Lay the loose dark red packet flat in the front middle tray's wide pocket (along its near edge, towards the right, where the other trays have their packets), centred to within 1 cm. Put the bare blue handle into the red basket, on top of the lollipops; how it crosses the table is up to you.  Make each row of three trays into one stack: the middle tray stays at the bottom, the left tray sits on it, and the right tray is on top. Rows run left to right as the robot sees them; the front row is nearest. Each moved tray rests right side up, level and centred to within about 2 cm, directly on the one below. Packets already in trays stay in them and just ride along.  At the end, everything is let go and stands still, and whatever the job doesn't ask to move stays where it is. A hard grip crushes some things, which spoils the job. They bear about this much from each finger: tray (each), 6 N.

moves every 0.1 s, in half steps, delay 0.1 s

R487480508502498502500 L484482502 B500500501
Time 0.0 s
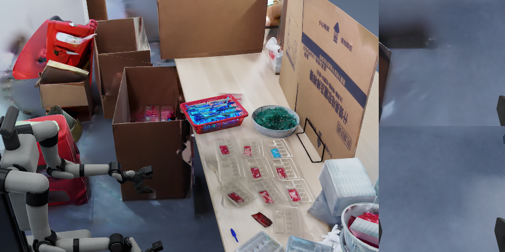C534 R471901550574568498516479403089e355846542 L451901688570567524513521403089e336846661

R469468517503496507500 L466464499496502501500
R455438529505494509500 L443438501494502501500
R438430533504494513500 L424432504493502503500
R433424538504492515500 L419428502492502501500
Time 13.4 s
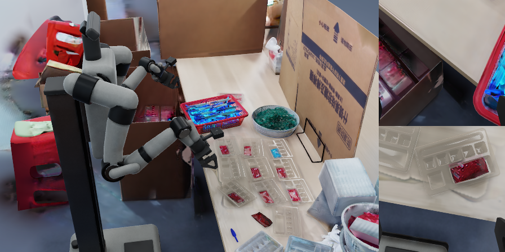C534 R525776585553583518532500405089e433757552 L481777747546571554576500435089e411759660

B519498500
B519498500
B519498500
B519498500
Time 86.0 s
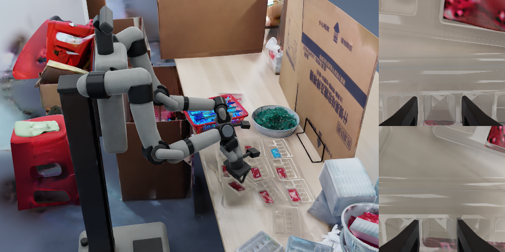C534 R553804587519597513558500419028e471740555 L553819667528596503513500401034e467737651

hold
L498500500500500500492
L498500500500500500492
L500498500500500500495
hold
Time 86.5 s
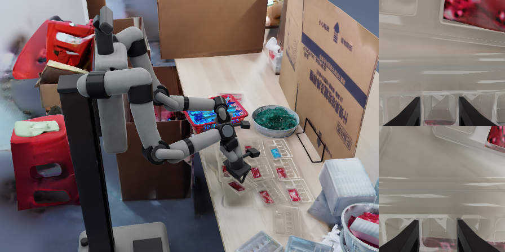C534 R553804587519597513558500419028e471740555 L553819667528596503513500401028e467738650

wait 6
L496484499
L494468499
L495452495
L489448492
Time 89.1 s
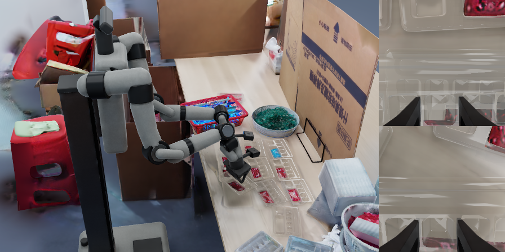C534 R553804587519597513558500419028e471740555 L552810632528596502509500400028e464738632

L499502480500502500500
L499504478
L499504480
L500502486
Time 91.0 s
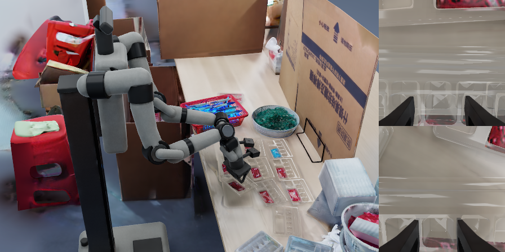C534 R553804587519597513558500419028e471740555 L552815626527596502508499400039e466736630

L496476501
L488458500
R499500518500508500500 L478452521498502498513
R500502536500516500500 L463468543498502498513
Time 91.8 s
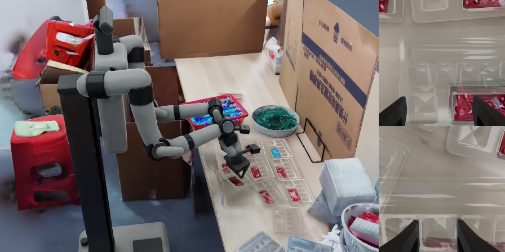C534 R554804595522597510546498411028e471743567 L548802637534594501506500400051e455744635

R494504550502516500500 L475502543
R495504548502516502500 L474502540500504498500
R495508546498522502500 L472496548499506496500
R491510569502526502500 L471490568499506494500
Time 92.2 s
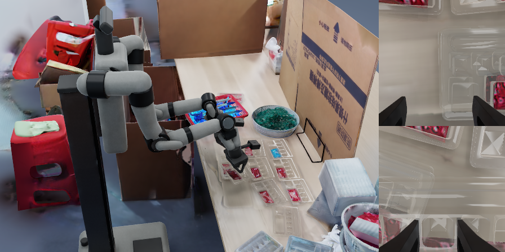C534 R554805605523597506533498406028e470743582 L544800648538592501503500400051e449749644

R493504556504516501500 L475502545
R499502544502514500500 L478500541500502498500
R500504536498518500500 L478496537
R494506548500518502500 L477494543498504498500
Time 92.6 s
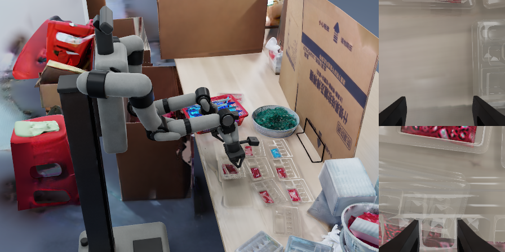C534 R553806615523597504521499402028e469741596 L540798658541591501501500400051e444751652

R497502546502514500500 L478500539
R501500531500510498500 L483500528498502498500
R499504522500508500500 L487500520
R495506517498508502500 L486502514
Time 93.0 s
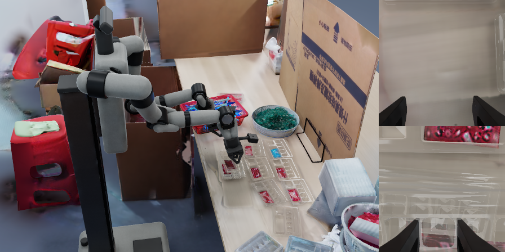C534 R553806622524597504514501401028e469737605 L538798664542591500500500400051e441752658

R498502514498508500500 L488500512498502500500
R500500514500506500500 L490500511
R498502512500506500500 L490502511498502500500
R496504510498506500500 L490500511
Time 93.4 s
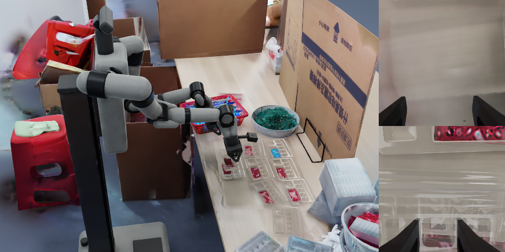C534 R553806625523597503510501400028e469734609 L537797668542591500499501400051e439752660

R500500510 L491498509498502498500
R497504506 L493502503
R498504498 L494504497
R499502494 L495504495
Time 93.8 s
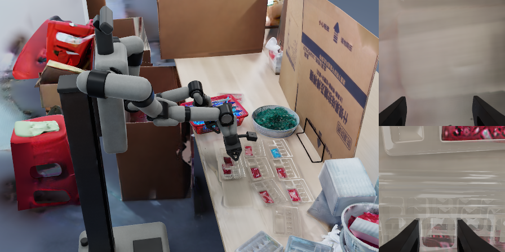C534 R553806627523597503508501400028e469733610 L536797669543590501499501400051e438753662

R501500496 L495504495
R501500496 L495504495
R501500496 L495504495
L496502499
hold
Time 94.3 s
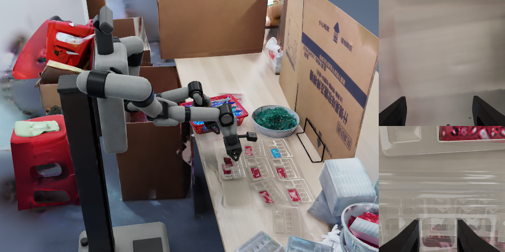C534 R553806626524597502508500400028e469733610 L535798669543590499499500400051e437753662

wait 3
R500508498
R503518496
R501516496
R506504499
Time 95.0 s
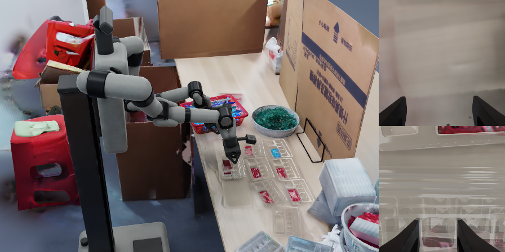C534 R551811626522598502508501400028e470733610 L535798669543590499498500400051e437753662

R508494499500500498512
R504496499500500500512
R502498498500500500508
hold
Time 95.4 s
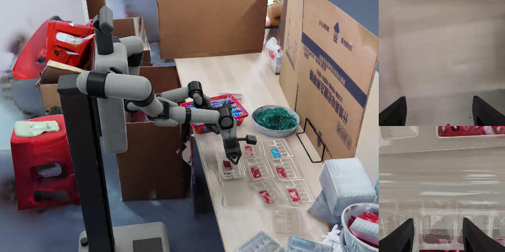C534 R552810626523597502508501400039e470733610 L535798669543590499498500400051e437753662

hold
R502496500
R496474499
R490454498
R484444485501492494513
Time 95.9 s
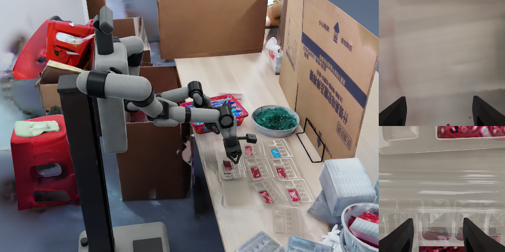C534 R553805626525597502508500400039e468736608 L535798669543590499498500400051e437753662

R474452474502482490513
R467474452502474488508
R466494448502472490500
R474502459501480494500
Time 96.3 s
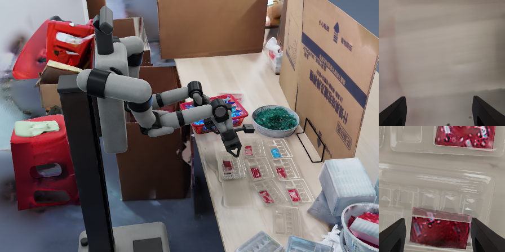C534 R550796620534594507524499403051e461744599 L535798669543590499499500400051e437753662

R482494475503484492500
R484486483505484493500
R486486486505484493500
R485496481503486496500
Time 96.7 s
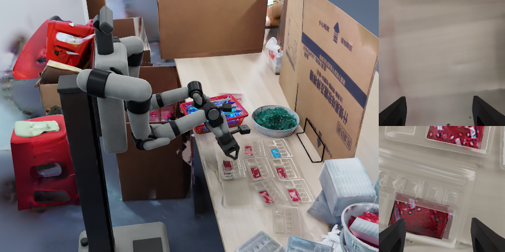C534 R548794614539591512533499406051e457750587 L535798669543590499499500400051e437753662

R487494492503488496500
R489494494502490498500
R491492494505490497500
R489492494505490497500
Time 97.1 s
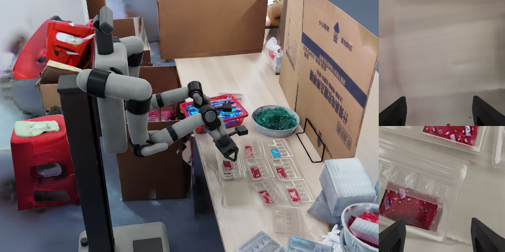C534 R547793612540590515539498408051e455751579 L535798669543590499499500400051e437753662

R489494494505490497500
R491498503504492499500
R493500507
R494498511
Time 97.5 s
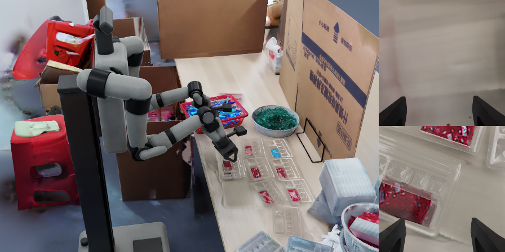C534 R546792610541589517542498409051e454752575 L535798669543590499499500400051e437753662

R494498511
R494498509
R494498509
R495500505
R497500504
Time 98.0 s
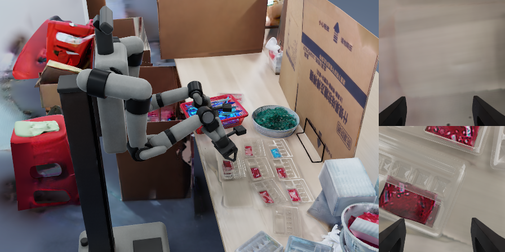C534 R546792611541589518543499410051e454752575 L535798669543590499499500400051e437753662

hold
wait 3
B504498500
B509496501
B513495500
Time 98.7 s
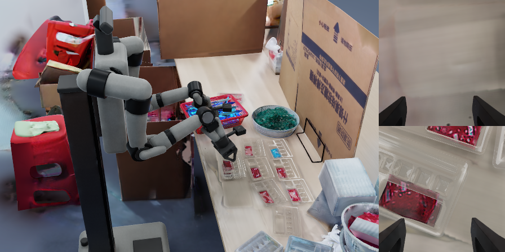C534 R546792611541589519543499410051e455752575 L536798669543590499499500400051e438753662

B516494500
B517493500
B518493500
B518493500
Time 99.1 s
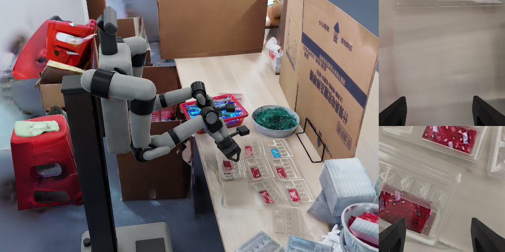C534 R550792610541589519543499410051e459752574 L540798668543590499499500400051e442753661

B518493500
B518493500
B518493500
B518493500
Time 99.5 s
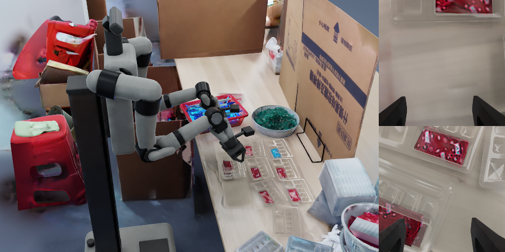C534 R555792609541589519543499410051e464752573 L545798667543590499499500400051e447753660

B518493500
B518493500
B518493500
B518493500
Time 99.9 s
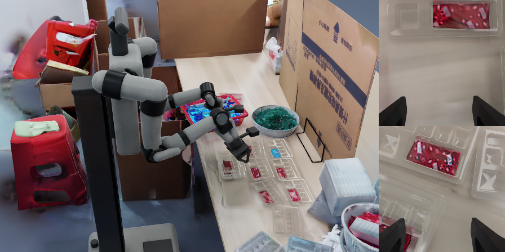C534 R560792608541589519543499410051e469752572 L550798666543590499499500400051e452753659

B518493500
B518493500
B518493500
B518493500
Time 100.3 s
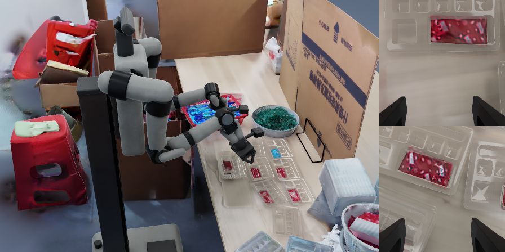C534 R565792607541589519543499410051e474752571 L555798665543590499499500400051e457753658

B518493500
B518493500
B518493500
B518493500
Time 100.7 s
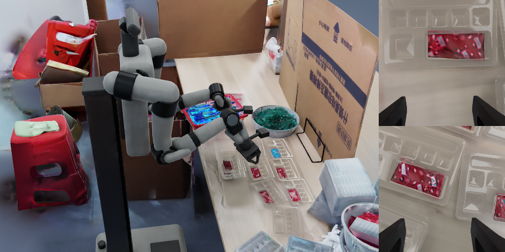C534 R570792606541589519543499410051e478752570 L560798664543590499499500400051e462753657

B518493500
B517493500
B517493500
B517493500
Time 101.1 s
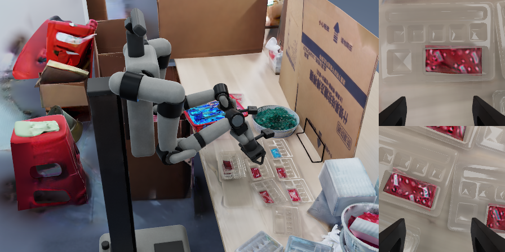C534 R575792605541589519543499410051e483752569 L565798663543590499499500400051e467753656

B518493500
B514495500
B509497500
hold
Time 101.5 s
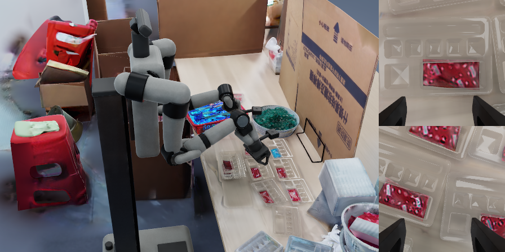C534 R579792605541589519543499410051e487752569 L569798662543590499499500400051e471753655

hold
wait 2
R505512483497504506500 L508506501499500506500
R512526465494508511500 L516514502500498512500
R515540446493510517500 L526522504499498518500
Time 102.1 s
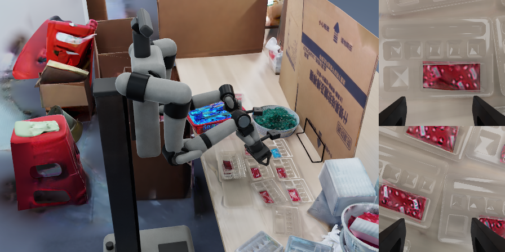C534 R580795601539591516541499409051e490751568 L569801663539592500499500400051e474752656

R519540444493510519500 L534516503499498516500
R517536446493510519500 L534514505501498516500
R513536454493508517500 L528518502500498514500
R514532466496506514500 L524518504500498512500
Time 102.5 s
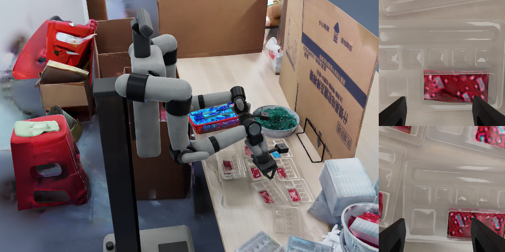C534 R584803591529595510536499407051e496749567 L575806663527596499500499400051e485747656

R511530471496506510500 L519516505501500508500
R511522480499506508500 L518512503501500506500
R510514487499504506500 L514510502
R509512493 L512508502
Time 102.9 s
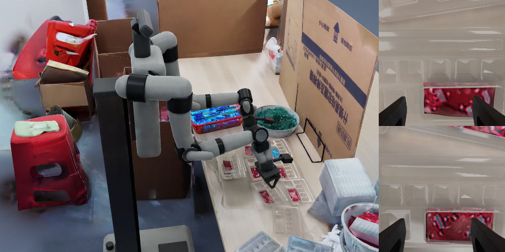C534 R585808585522597506532499405051e500747567 L577809664522597499500499400051e491744655

R508512499 L508508501
R504516501 L506508503502500502500
R502514498 L505508505
R504512499 L508506503
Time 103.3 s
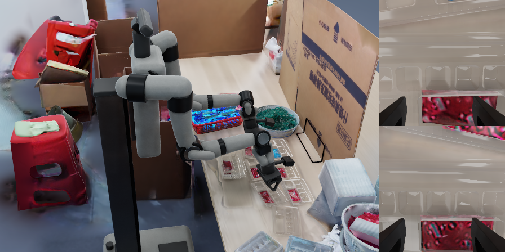C534 R586811586522597507533500405051e501746568 L578812664521598499500499400051e493743655

R505512497 L506506503
R503508496 L504504503
L501500504
L503496505
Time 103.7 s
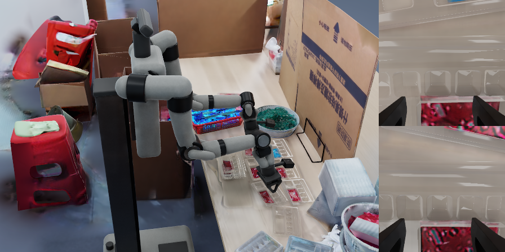C534 R586813586522597508533500405051e501746568 L579813663521598498500498400051e494742654

L503496505
L503496505
L501496504
hold
hold
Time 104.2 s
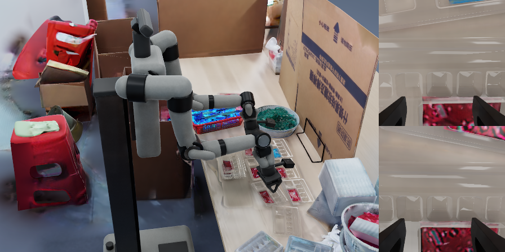C534 R587813586522597508532500405051e502746569 L579813664522598499500499400051e494742654

hold
R506508501500502502500 L506508499
R510518502 L511520498
R508520503 L511522498
R506516503 L509518497
R504512499 L506512499
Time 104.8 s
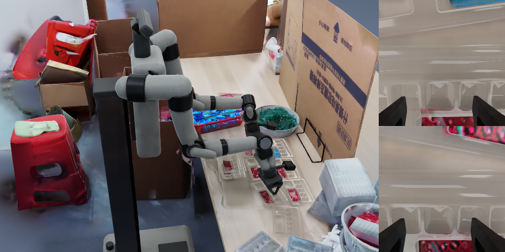C534 R588817586521597508531501405051e504745570 L580817664521598500501499400051e496740653

R504510499 L504508499
R504506499 L504506501
L502504500
R500500498498502500483 L502500500500500500484
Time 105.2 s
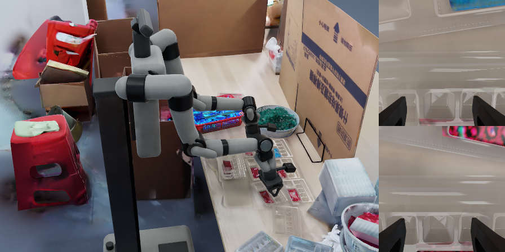C534 R588819587521597508531501405051e504744571 L581819664521598499501499400051e498739653

R500498498498502500483 L502498500500500500484
R500500500500500500490 L502498500500500500491
hold
hold
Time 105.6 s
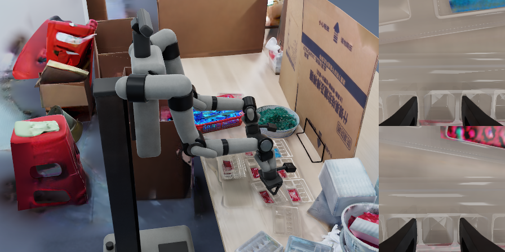C534 R589819586521597507531500405033e504744572 L581819664521598499501499400034e498739653

hold
R498500500500500500493 L500500502500500500492
R498500500500500500493 L500500500500500500492
R500498500500500500495 L500498500500500500495
hold
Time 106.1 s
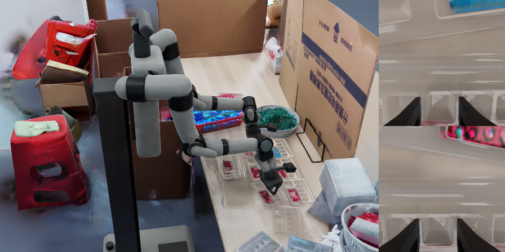C534 R589819586521597507531500405028e504744572 L581819664521598499501499400028e498739653

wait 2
R500478500 L498480500
R500458500 L498460500
R500444502 L501444492
R498442500 L498444489
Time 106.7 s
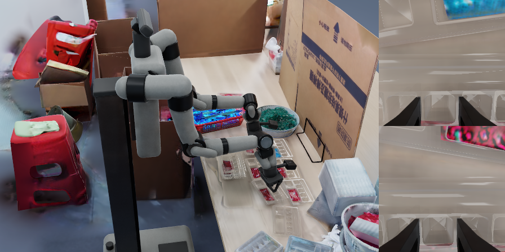C534 R589812586522597507531499405028e504744571 L583811663523597501501501400028e497740652

R496452499 L496468459498496502500
R500460502 L494496432498492502500
R499466506 L491510418496494501500
R499478506 L493510416496494501500
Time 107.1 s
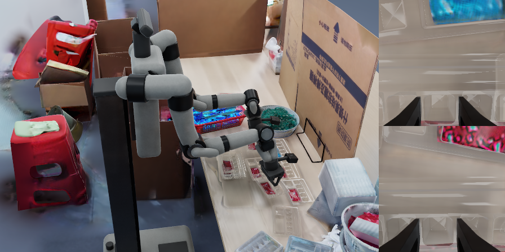C534 R589805586522597506530499405028e504744569 L582807654522597501504500400028e497740646

R497490506 L498508425498492502500
R495498505 L499510417496492501500
R495498505 L498510423496494499500
R495498505 L494512434498494502500
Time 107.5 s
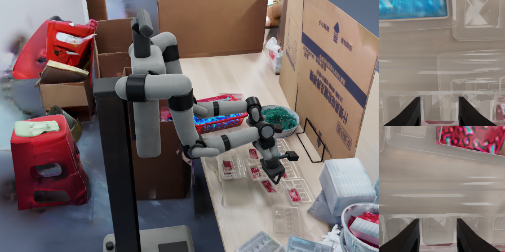C534 R589803585522597506530499405028e504744568 L583808641523597502509500400028e498740635

R495500505 L494512446498494502500
R497498504 L497508455
L497506465498496500500
L494506475
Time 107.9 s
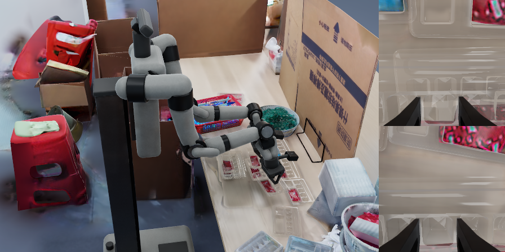C534 R589804586522597507531500405028e504744568 L583809632523597503512500401028e498738628

L494508477
L495508481
L497506481500498502500
L497504483
